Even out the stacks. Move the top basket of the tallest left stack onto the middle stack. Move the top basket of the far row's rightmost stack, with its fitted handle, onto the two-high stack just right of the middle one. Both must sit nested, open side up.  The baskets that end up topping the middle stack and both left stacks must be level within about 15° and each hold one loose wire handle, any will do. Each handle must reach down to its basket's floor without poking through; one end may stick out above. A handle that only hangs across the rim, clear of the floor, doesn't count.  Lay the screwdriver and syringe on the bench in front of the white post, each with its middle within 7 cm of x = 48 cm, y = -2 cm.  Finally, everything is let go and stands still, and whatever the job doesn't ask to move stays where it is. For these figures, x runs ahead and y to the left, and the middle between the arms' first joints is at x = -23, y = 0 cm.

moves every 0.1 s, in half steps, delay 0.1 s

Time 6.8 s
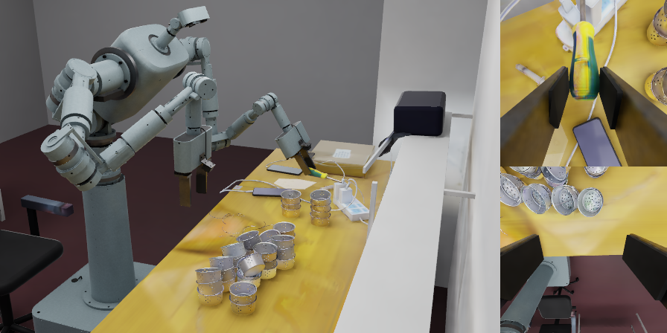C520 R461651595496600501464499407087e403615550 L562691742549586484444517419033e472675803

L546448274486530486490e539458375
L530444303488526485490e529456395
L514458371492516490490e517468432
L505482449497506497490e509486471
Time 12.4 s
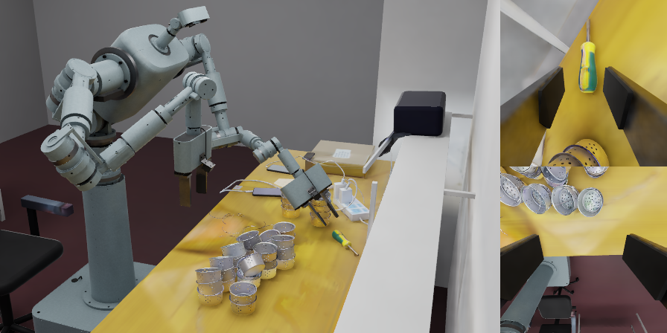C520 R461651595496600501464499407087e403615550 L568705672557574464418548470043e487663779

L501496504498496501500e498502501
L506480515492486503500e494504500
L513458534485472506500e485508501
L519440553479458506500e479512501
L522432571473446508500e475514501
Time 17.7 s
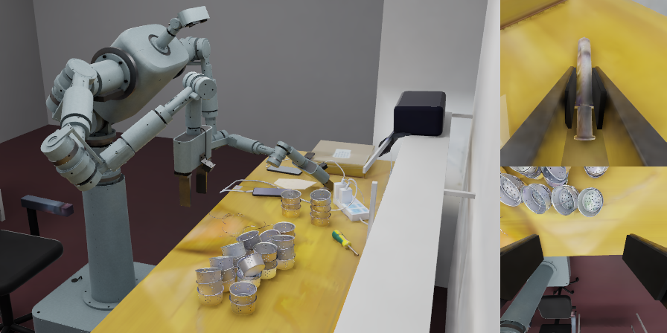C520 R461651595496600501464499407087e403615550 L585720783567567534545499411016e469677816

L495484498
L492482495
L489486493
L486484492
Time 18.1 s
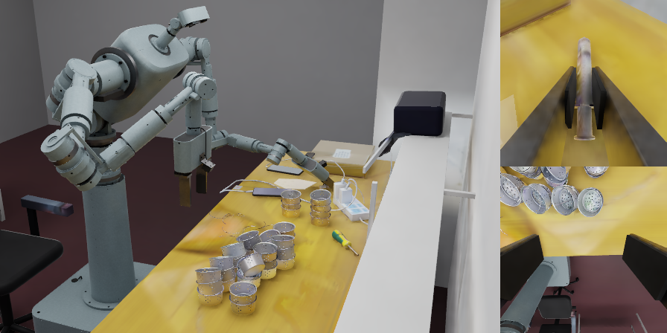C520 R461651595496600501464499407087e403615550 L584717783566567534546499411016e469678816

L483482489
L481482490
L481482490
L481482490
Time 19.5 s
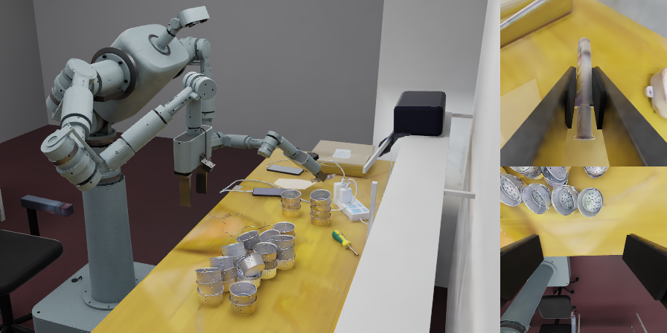C520 R461651595496600501464499407087e403615550 L573707773566568531544499410016e466678807

L450406290473528508490e517482391
L428358271470536505490e517466372
L409350282473538508490e513458369
L452396364481524501490e509472420
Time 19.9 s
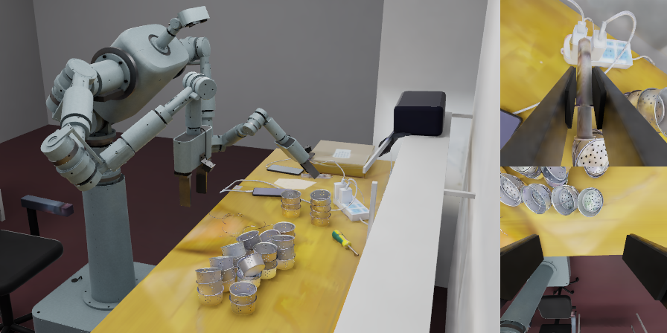C520 R461651595496600501464499407087e403615550 L557677721565576495518479404016e468674788

L492478477
hold
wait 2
L504504488500504500490e502500499
L512514451505516496490e511494496
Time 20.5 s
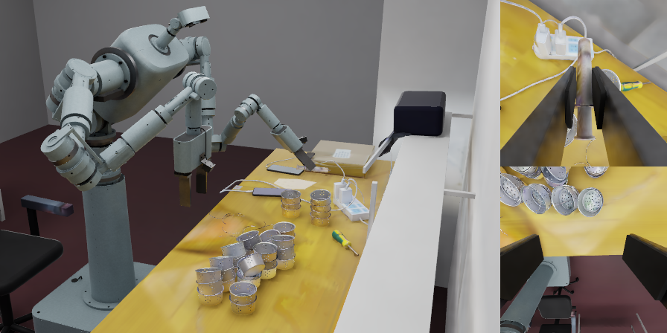C520 R461651595496600501464499407087e403615550 L556675718565576493515478404016e469671780

L518530404511534494490e523490492
L520544369512548493490e531484486
L518560353514554493490e539478484
L510576349516556492490e544474481
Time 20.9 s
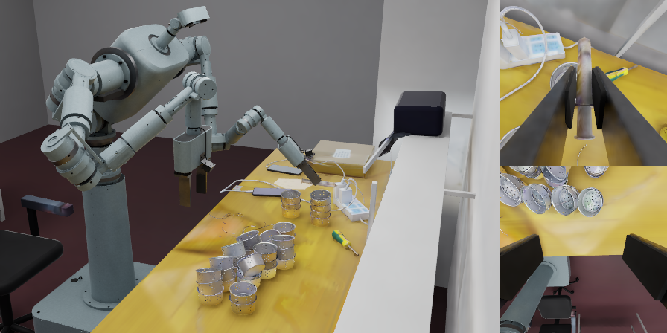C520 R461651595496600501464499407087e403615550 L560685691564574478482486403016e475668777

L503588358515556494490e544472481
L500592379514552497490e544470481
L501588406512544498490e541472483
L500578432509536497490e534474487
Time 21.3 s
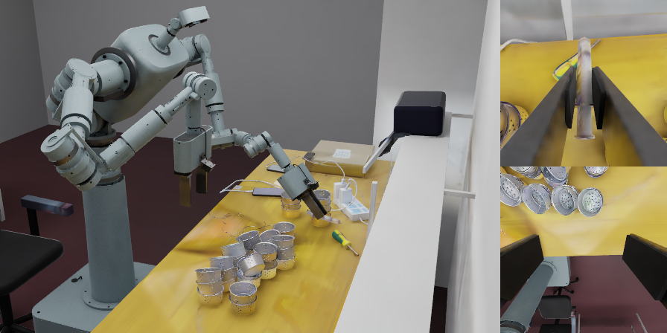C520 R461651595496600501464499407087e403615550 L560702666556574463449496414016e482663774

L500560455506524498490e524480491
L502536478504514499490e514488493
L504512492e506494498
hold
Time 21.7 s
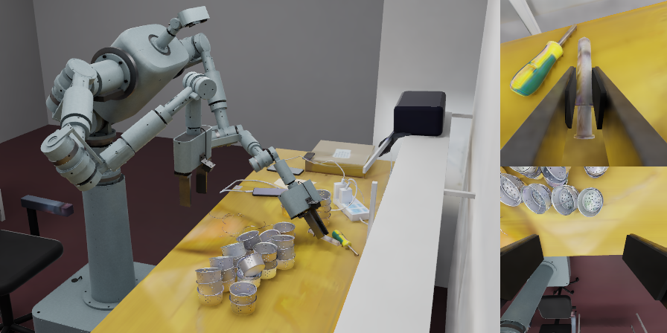C520 R461651595496600501464499407087e403615550 L560712658550575457435500424016e487659772

hold
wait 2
L507508495
L513516489
L517518487
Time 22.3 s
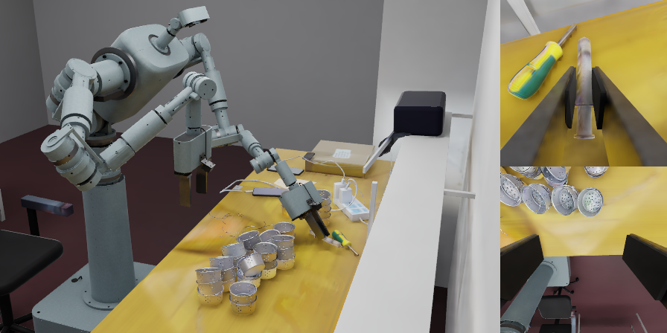C520 R461651595496600501464499407087e403615550 L561714657550575457435500424016e488658772

L510510492
L505508496
L503512497
L503510497
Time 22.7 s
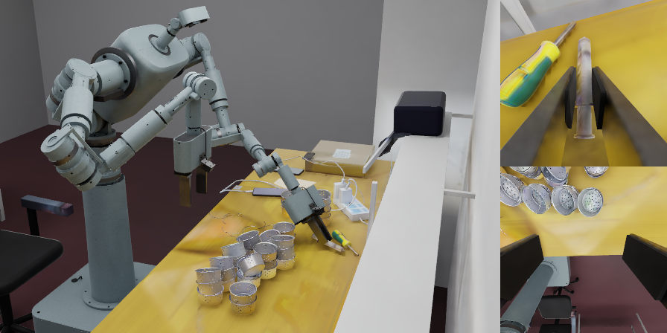C520 R461651595496600501464499407087e403615550 L563717656550575457435500424016e488657770

L502508499
L500504500500500500525
L500502500500500500525
L500500500500500500513
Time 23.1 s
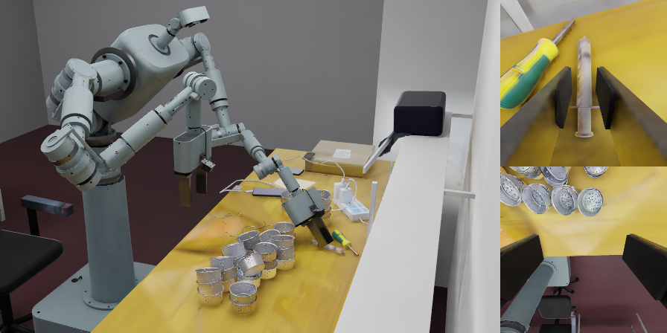C520 R461651595496600501464499407087e403615550 L563718655550575457435500424033e488657770

hold
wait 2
L495490504
L489482510
L486482509
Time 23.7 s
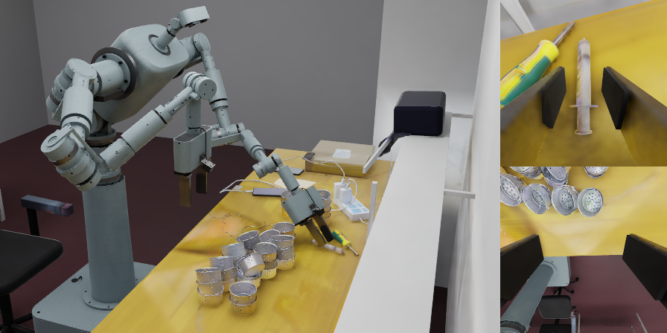C520 R461651595496600501464499407087e403615550 L562716655550575457435500424040e488657770

L486486514501500502540
L486482514500500500540
L487482516500500500531
L487482516500500500511
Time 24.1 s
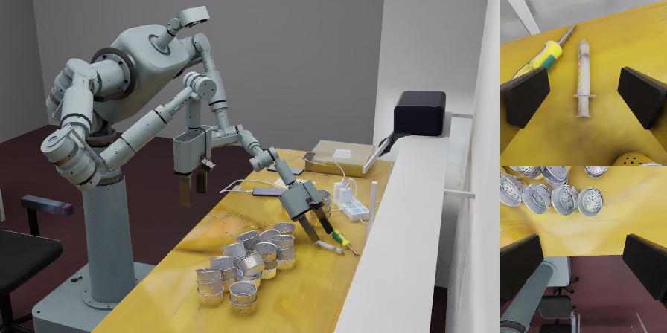C520 R461651595496600501464499407087e403615550 L559712659550575457435500424085e487660773

L487480516
L490488512
L496496506
hold
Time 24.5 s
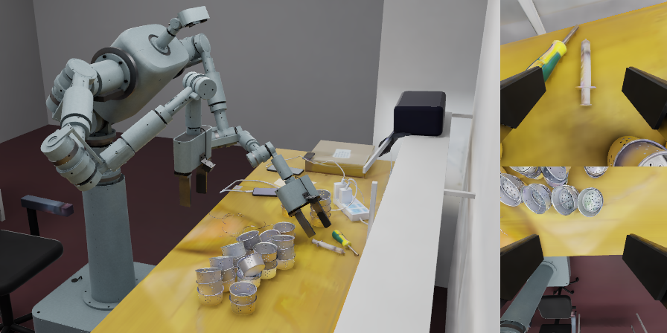C520 R461651595496600501464499407087e403615550 L557709661550575457435500424087e486662776

hold
hold
L504488511503500501500e504500505
L516460543508504504500e510502515
L522428577514508503500e519502529
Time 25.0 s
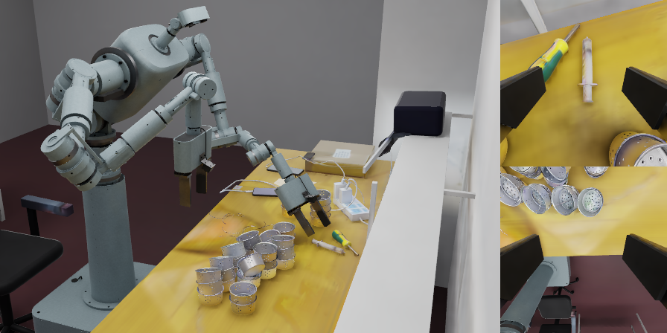C520 R461651595496600501464499407087e403615550 L557706665548577459434501425087e487662778

L521412597514512503500e525502538
L511416588512516504500e521500535
L505444560508512504500e515500522
L502474523e505500509
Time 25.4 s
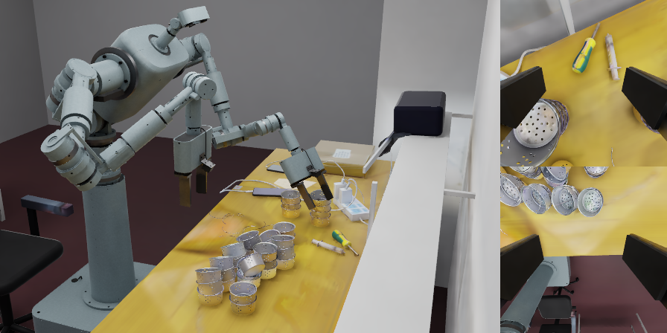C520 R461651595496600501464499407087e403615550 L560690682543582462427507432087e491662783

L500494504
hold
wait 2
L502498533506502493500e485516516
L503494599515508482500e457542546
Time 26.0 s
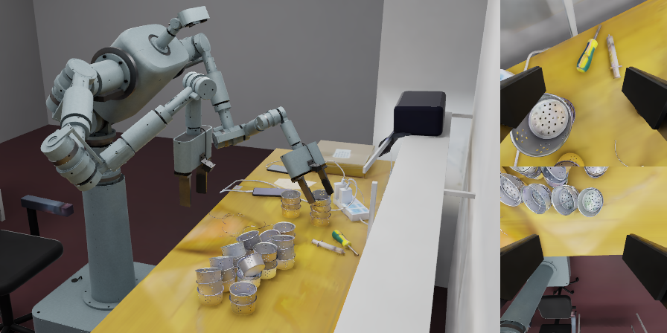C520 R461651595496600501464499407087e403615550 L560689685544582463426509434087e490664786

L501496617516508481500e450546555
L496504563508502493500e473524529
L496502512
hold
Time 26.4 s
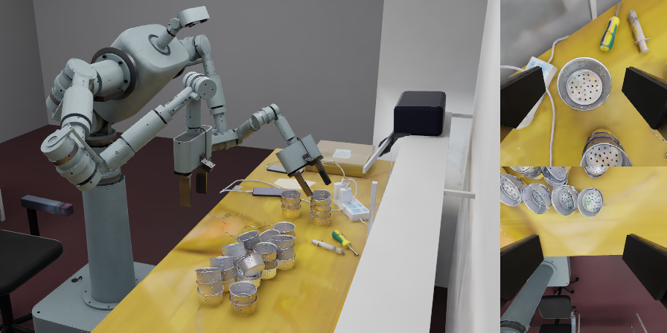C520 R461651595496600501464499407087e403615550 L561689701549581468425521437087e484669792

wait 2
L503512501501500504500
L506522500
L508526499504500505500
L506528500504500505500
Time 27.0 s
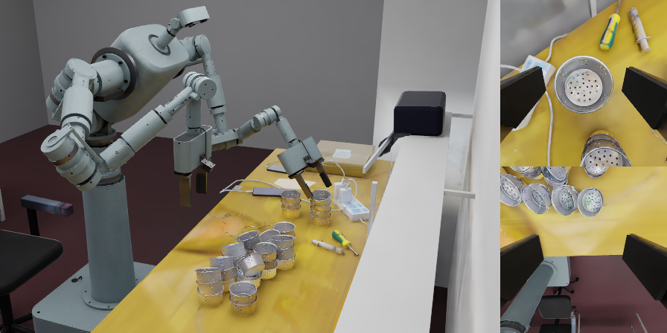C520 R461651595496600501464499407087e403615550 L562692701547583469425519437087e484668792

L508526499504500505500
L506526500504500505500
L504514500
L502506499501500502495
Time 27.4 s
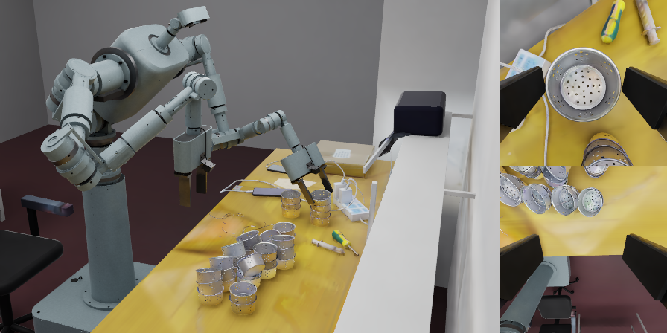C520 R461651595496600501464499407087e403615550 L563697701545584471424519438087e485668791

L500502500500500500495
L500500500500500500492
L500500500500500500492
L500500500500500500492
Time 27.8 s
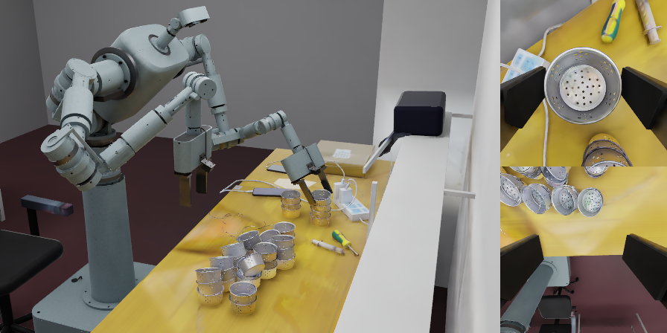C520 R461651595496600501464499407087e403615550 L563697701544585471424518438078e486668791

L500500500500500500492
L500500500500500500492
L500500500500500500495
L500500500500500500495
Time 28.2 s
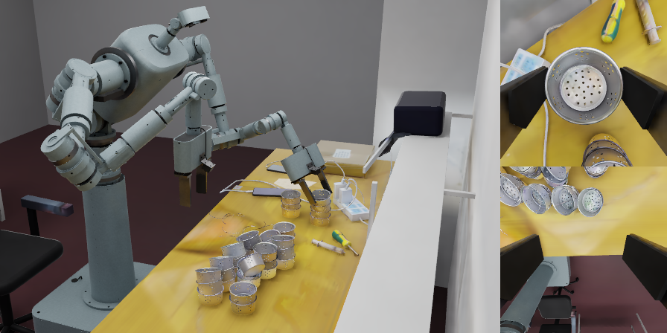C520 R461651595496600501464499407087e403615550 L563697701544585471424518438074e486668790

L500488500500500500506
L499476498
L499470496
L499470496
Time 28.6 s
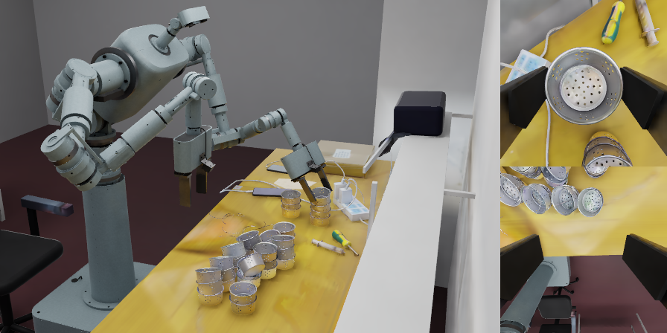C520 R461651595496600501464499407087e403615550 L563694701544585471424518437074e486667790

L499470496
L499470496
L499470498
L499470498
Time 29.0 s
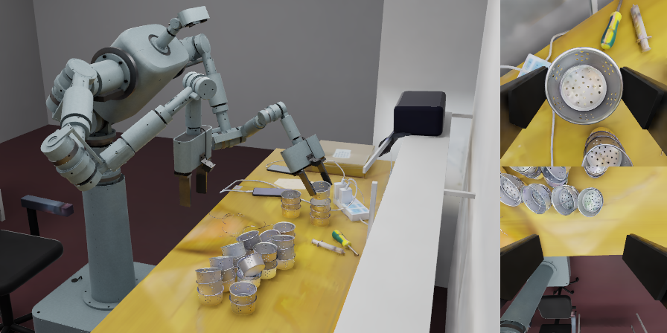C520 R461651595496600501464499407087e403615550 L562689700544585471424518437074e488666788

L500482496
L501494497
hold
hold
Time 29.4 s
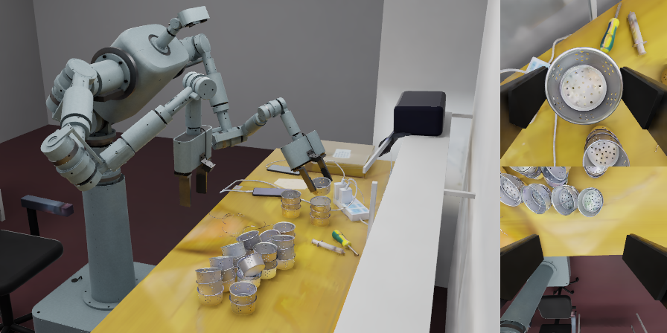C520 R461651595496600501464499407087e403615550 L562685700545585471424518437074e488664785

hold
L462518448500520504500e496498489
L371554341494562513500e488496468
L293572280487588518500e481494454
L319554335488570515500e484494463
L418522434495528508500e492496484
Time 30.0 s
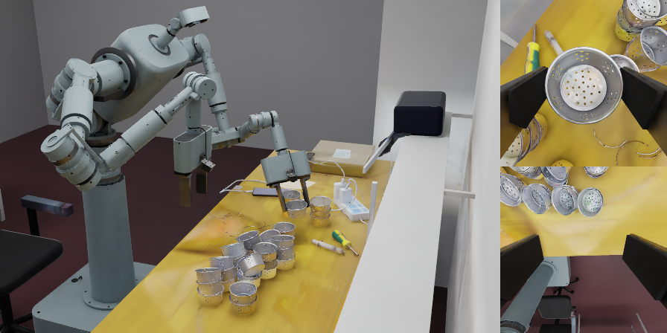C520 R461651595496600501464499407087e403615550 L528697664515585449402506482074e487663780

L485504488
hold
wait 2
L503512501499500498490
L503522503
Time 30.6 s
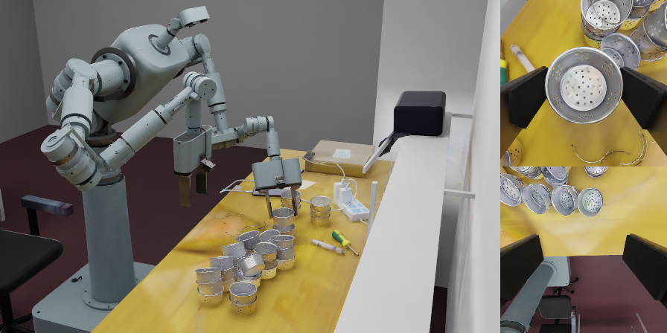C520 R461651595496600501464499407087e403615550 L528697662514584448402506483074e485663779

L502518506
L501518502
L500524500
L498524501
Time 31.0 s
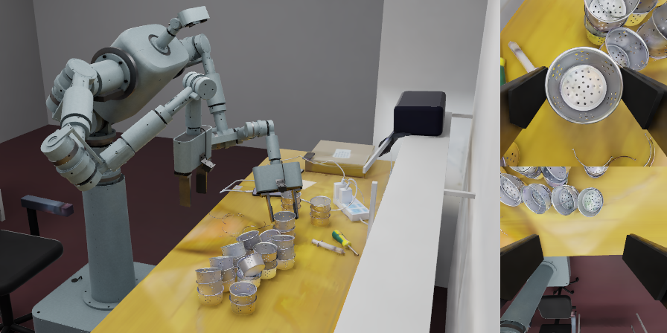C520 R461651595496600501464499407087e403615550 L528702663514584448402506483074e485664780

L498518501
L500508500500500500514
L501502502500500500514e508498505
L500500500500500500506e508498505
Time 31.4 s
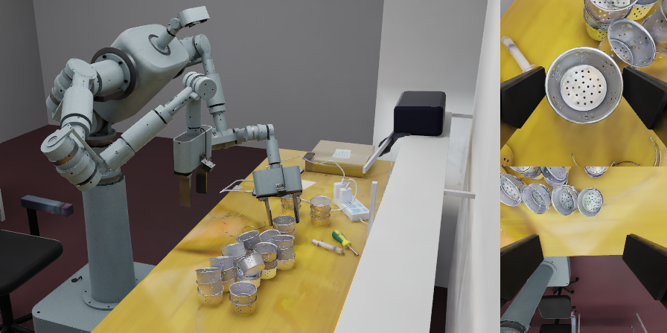C520 R461651595496600501464499407087e403615550 L528704663514584448402506483088e484665781

hold
hold
hold
L498492507
L496480512
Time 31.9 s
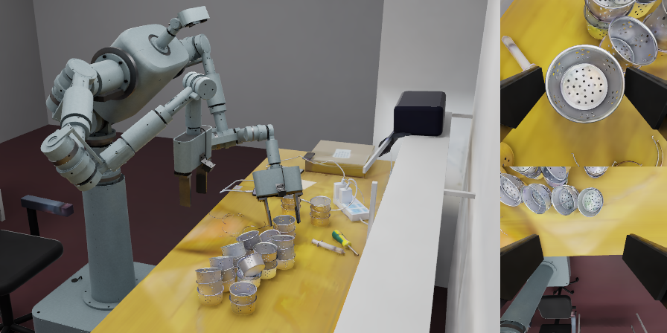C520 R461651595496600501464499407087e403615550 L528704664514584448402507483088e485665781

L497476514
L497476514
L497476514
L497476514
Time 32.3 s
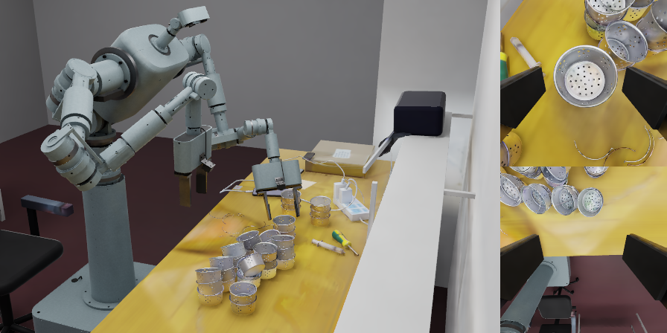C520 R461651595496600501464499407087e403615550 L528699666514584448402507483088e486665783

L496484508
L496484508500500500493
L496480512500500500493
L497476514500500500486
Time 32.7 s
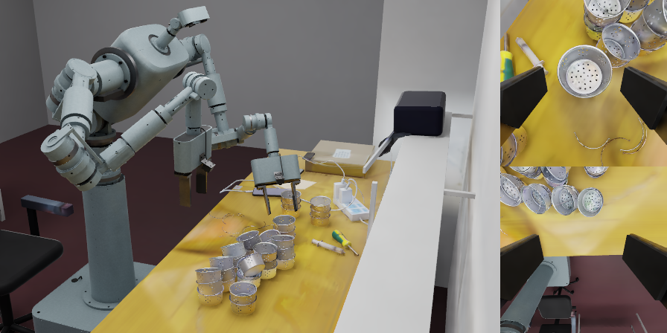C520 R461651595496600501464499407087e403615550 L527694669514584448402507483082e486665784

L497476514500500500486
L497476514500500500486
L497476514500500500486
L497474514498500501486
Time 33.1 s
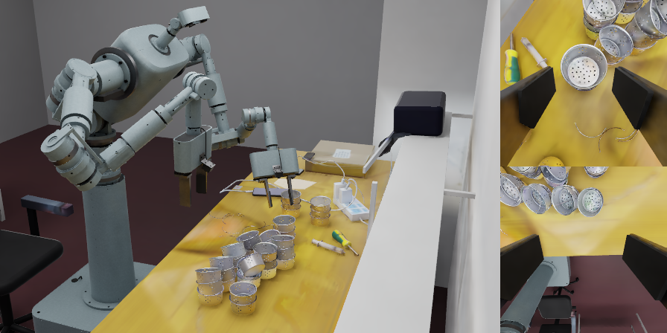C520 R461651595496600501464499407087e403615550 L525690672514585448402506484059e487665785

L497474514498500501486
L499482509500500500491
L499494503
hold
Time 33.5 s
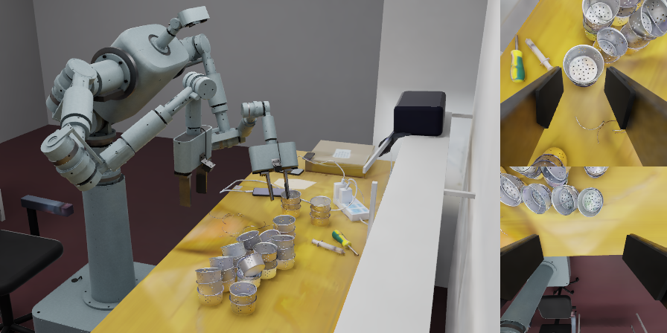C520 R461651595496600501464499407087e403615550 L525686674514584448402506484046e487665785

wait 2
L488512507505498502500e493504498
L450548527515498507500e471514496
L402586553530496512500e443528496
L365604578540494517500e421534493
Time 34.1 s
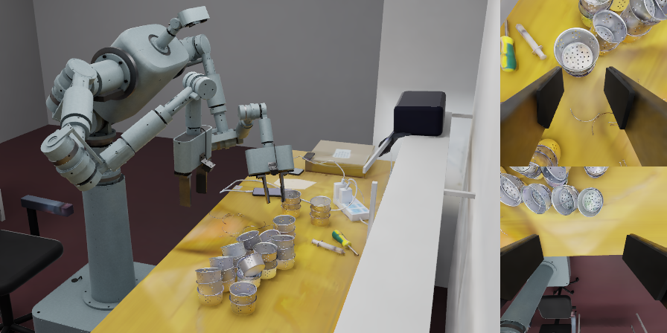C520 R461651595496600501464499407087e403615550 L515696681511591460402504482045e481668785

L346598591545494517500e407534492
L344578596544494516500e404530493
L359554591539494513500e410524493
L390532573531494508500e426516496
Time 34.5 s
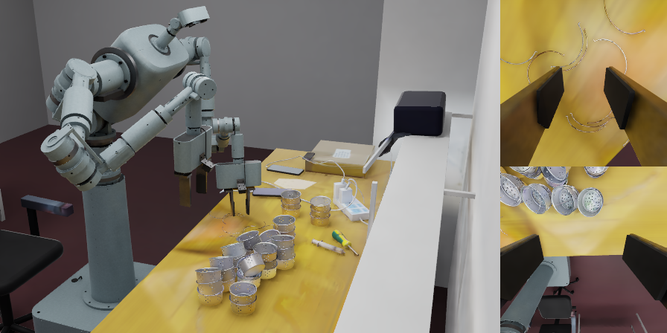C520 R461651595496600501464499407087e403615550 L485713702502600492403500477045e465674783

L432514542518496504500e454508496
L471504515507500502500e482502498
L494500502
hold
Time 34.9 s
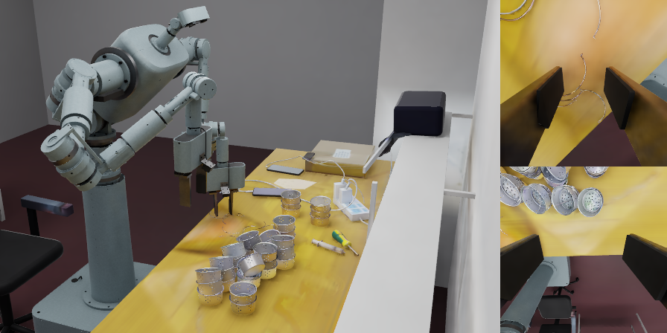C520 R461651595496600501464499407087e403615550 L476715707500600500403500476045e457675783

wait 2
L500512500500500500494
L500524500500502500494
L498528501500502500488
L498526501500500500488
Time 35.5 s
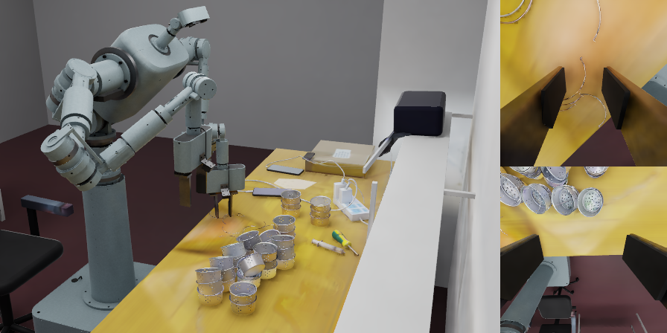C520 R461651595496600501464499407087e403615550 L476718706500600499403500476034e457676784

L499524503500500500488
L501520502500502500488
L501512502502502499492
L501508502
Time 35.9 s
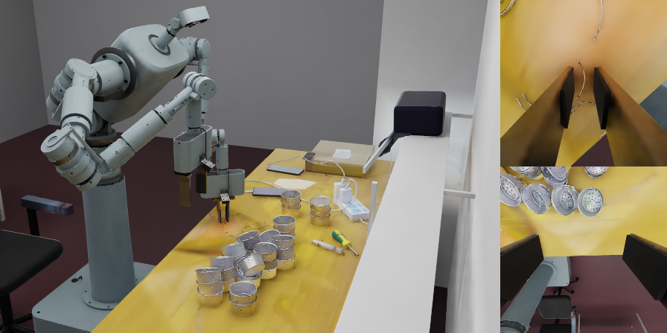C520 R461651595496600501464499407087e403615550 L476722706500600499403500477019e457676785

L500506500
L500504500
L500504500
L500504500
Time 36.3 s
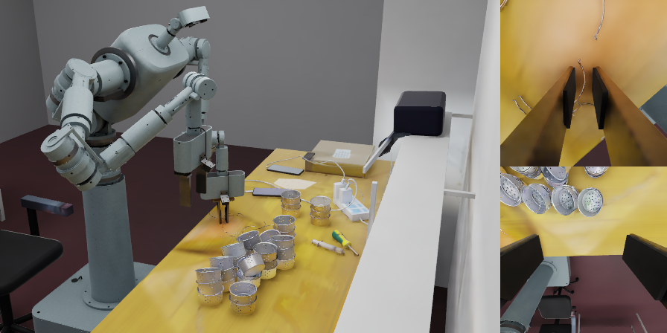C520 R461651595496600501464499407087e403615550 L476722706500600500403500477018e457676785

L500504500500500500494
L500502500500500500494
L499500503501500502492e492502501
L499498503501500502493
L498500501500500500495
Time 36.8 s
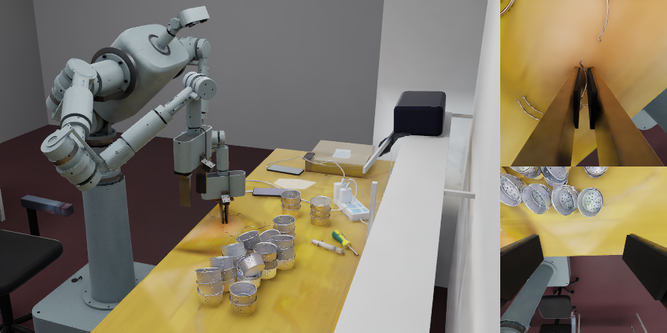C520 R461651595496600501464499407087e403615550 L477722706501600499403501477006e456676785

hold
hold
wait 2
L500488500500500500504
L500476500
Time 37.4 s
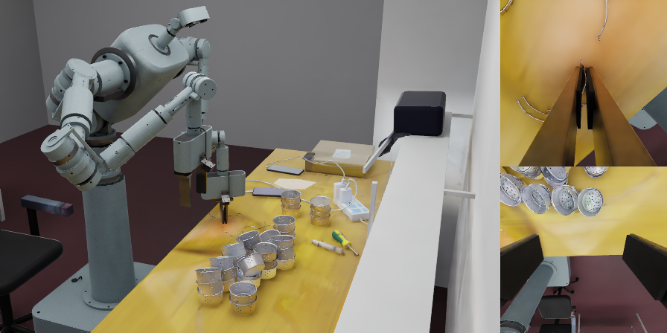C520 R461651595496600501464499407087e403615550 L476722707500600500403500477004e456676785

L502472499
L501472497
L501472497
L499482498
